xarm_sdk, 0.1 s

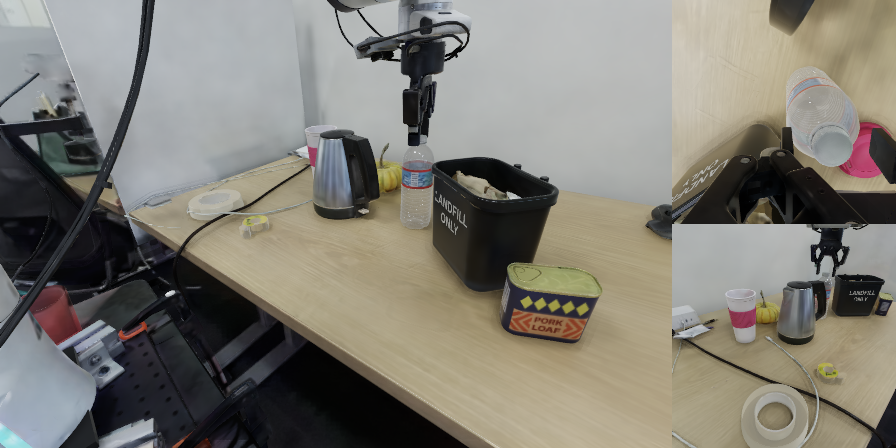R 673 -21 191, -1 0 -100, 94 34 -1, 60. Camera 121 -400 356, 57 67 -47, 74 -67 -6
arm.set_servo_cartesian([672.8, -20.8, 191.4, -179.7, 0.0, 110.0])
arm.set_gripper_position(575)

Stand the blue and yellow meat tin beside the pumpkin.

arm.set_servo_cartesian([670.6, -20.1, 202.4, -179.6, -0.3, 109.9])
arm.set_gripper_position(577)
